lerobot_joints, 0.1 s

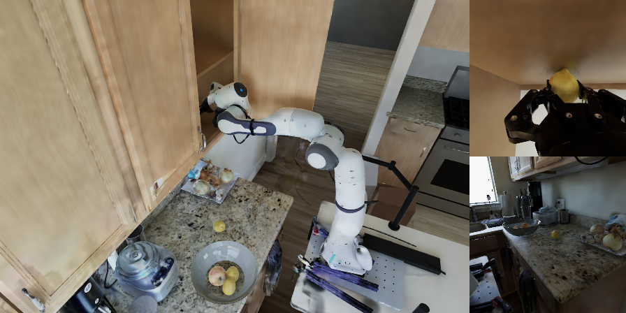R joints -2 15 -6 -83 0 153 2, 821 -100 537, 80 -13 -59, 16 99 -1, 51. Camera 114 932 1273, 33 -70 -64, -91 -42 0
{"j1.pos": -1.6, "j2.pos": 15.2, "j3.pos": -6.2, "j4.pos": -83.2, "j5.pos": -0.2, "j6.pos": 153.2, "j7.pos": 2.3, "grip.pos": 58}

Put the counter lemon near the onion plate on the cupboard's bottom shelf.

{"j1.pos": -3.2, "j2.pos": 16.8, "j3.pos": -5.2, "j4.pos": -81.7, "j5.pos": 2.7, "j6.pos": 153.6, "j7.pos": -0.3, "grip.pos": 13}
